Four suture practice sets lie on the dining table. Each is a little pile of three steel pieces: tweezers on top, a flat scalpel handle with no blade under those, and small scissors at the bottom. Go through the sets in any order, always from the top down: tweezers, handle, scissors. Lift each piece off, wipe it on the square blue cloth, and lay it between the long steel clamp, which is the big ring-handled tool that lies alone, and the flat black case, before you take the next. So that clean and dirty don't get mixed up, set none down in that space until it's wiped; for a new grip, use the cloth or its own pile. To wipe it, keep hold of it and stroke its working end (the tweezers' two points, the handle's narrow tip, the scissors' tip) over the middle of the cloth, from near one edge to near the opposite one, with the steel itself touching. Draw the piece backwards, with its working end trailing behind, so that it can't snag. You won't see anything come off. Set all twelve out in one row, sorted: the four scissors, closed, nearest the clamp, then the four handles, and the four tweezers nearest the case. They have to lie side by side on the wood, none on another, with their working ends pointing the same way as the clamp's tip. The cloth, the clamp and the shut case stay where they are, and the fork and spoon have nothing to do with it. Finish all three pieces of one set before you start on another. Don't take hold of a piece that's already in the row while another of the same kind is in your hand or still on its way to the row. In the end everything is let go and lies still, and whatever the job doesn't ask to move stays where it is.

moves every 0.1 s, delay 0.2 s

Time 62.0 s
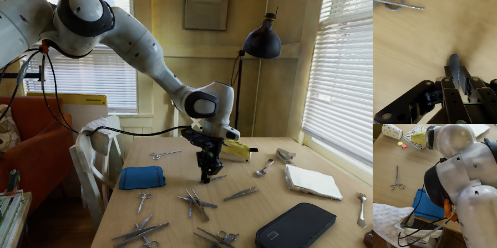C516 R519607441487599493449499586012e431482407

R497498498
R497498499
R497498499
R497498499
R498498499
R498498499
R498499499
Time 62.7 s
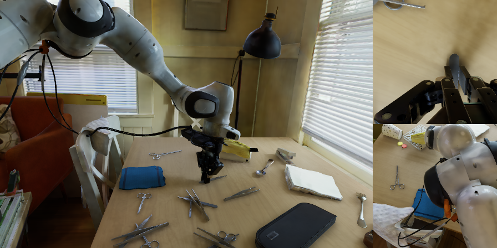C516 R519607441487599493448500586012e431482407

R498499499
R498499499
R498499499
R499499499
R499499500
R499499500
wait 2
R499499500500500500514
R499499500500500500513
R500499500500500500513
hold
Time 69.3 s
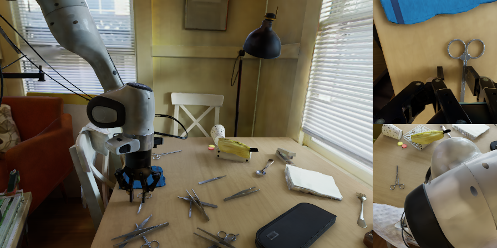C516 R465606407497600499600503497031e399449398

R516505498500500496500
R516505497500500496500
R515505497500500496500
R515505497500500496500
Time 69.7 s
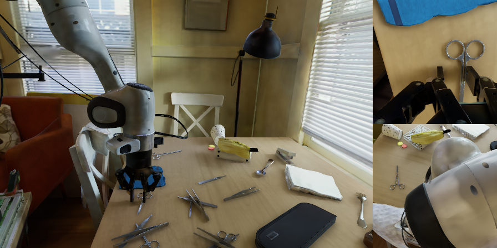C516 R465606408497600500600503496031e399449398

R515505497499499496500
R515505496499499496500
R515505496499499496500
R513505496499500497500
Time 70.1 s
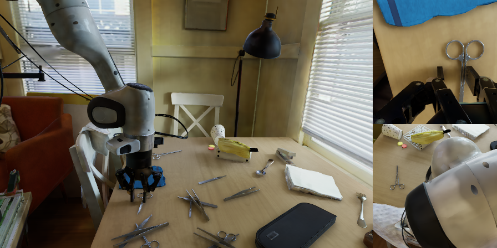C516 R466606408497600500600503496031e399449398

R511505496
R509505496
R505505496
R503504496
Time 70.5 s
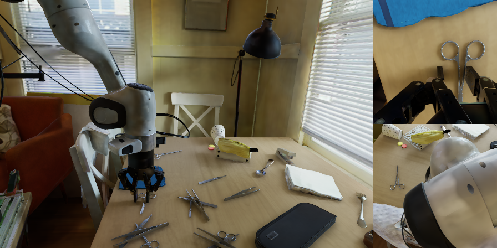C516 R468606408499600501600501497031e400450399

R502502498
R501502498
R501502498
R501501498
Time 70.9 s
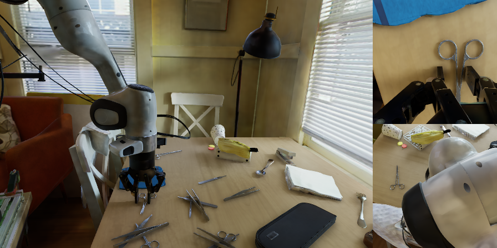C516 R469607407500600500600500497031e400451400

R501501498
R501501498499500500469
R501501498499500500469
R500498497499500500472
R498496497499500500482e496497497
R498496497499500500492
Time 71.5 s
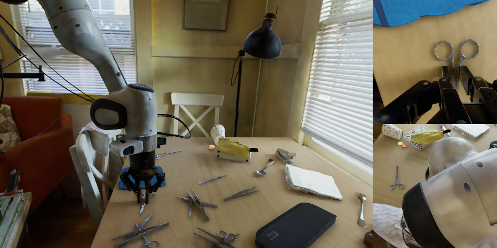C516 R469607408500600500600500497012e400451399

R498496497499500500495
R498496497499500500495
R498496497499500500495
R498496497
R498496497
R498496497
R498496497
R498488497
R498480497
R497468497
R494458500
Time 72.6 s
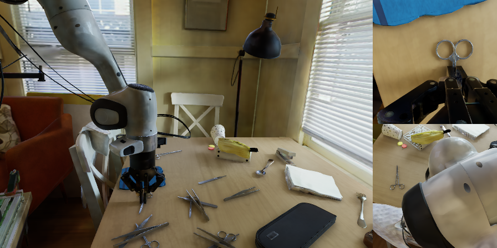C516 R470606407501600500600499497004e399450399

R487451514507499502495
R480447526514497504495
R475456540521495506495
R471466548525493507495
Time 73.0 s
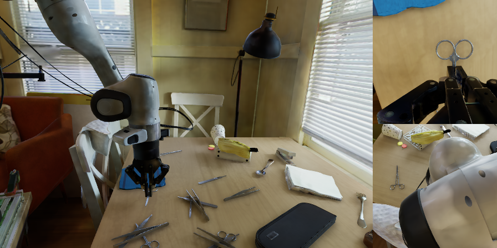C516 R474598406505600496600495500004e395447396

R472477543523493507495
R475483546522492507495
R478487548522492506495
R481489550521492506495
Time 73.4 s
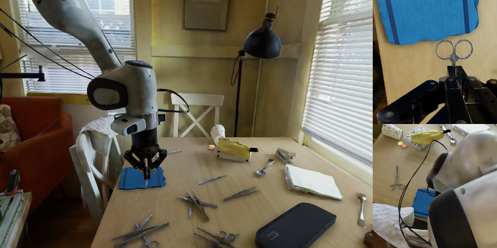C516 R471591418503599513600496506004e395441386

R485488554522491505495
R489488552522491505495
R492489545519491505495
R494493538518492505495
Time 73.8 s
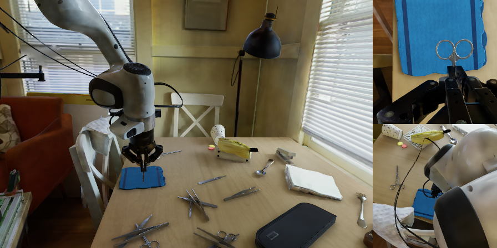C516 R466590431497595531599499513004e397441385

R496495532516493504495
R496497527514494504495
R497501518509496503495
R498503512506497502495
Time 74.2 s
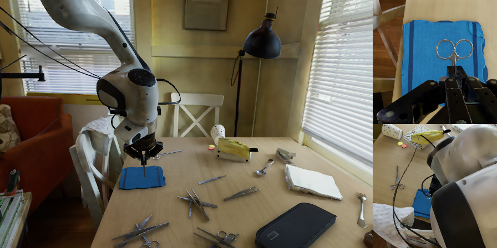C516 R464589441491588546598499521004e399443387

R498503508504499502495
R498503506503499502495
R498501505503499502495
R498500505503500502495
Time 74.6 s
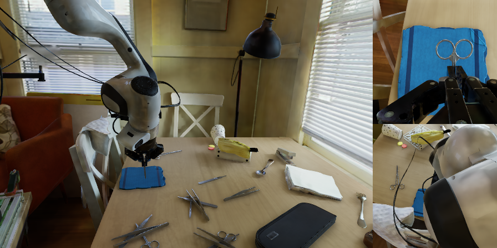C516 R464592444489586549597499523004e400445391

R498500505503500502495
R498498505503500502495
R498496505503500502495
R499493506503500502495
